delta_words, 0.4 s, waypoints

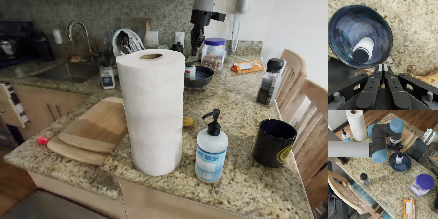R 117 204 782, -16 99 -1, 13 1 -99, 1. Camera 386, -2 53 85, 100 3 0

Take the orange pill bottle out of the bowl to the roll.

R right 5 down 17 away 45 tipaway 0 open 56
